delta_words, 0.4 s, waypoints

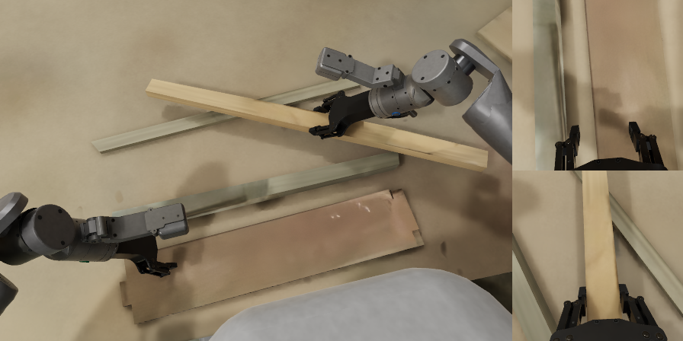R 123 708 390, -62 77 15, 25 1 97, 40. L -157 710 138, 45 88 12, 24 1 -97, 62. Camera 777, 0 93 37, 100 0 0

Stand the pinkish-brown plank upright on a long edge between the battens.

R left 114 down 4 near 40 tipaway 1 ccw 25 close 40 L left 72 down 7 near 63 tipnear 2 ccw 1 tipleft 7 open 1
